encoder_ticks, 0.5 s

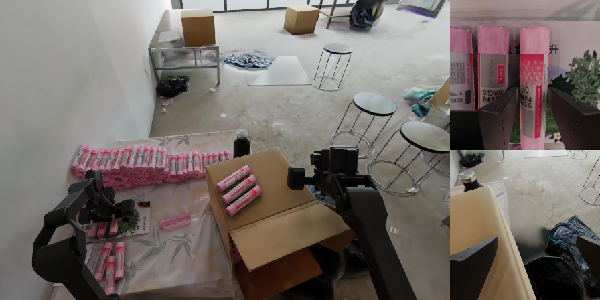R joints -1 69 76 -44 0 1, 356 -292 295, 80 -2 -60, -3 -100 -1, 86. L joints 22 109 76 -50 1 10, 343 424 33, 12 3 -99, 21 -98 -1, 32. Camera -61 -25 819, 71 1 -71, 0 -100 -1
2037,2838,2918,1549,2048,2058,86,2304,3283,2909,1477,2058,2167,32

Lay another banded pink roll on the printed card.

2037,2838,2918,1549,2048,2058,86,2303,3266,2953,1416,2058,2166,44
